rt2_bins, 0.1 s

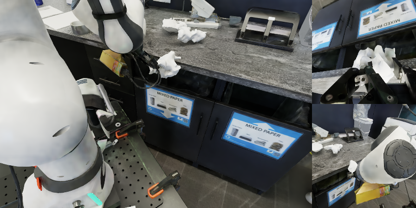R 348 276 40, 62 3 -78, -14 99 -7, 39. Camera 55 -263 436, 35 62 -70, 87 -49 0

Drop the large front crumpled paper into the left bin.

0 129 121 117 126 131 131 255
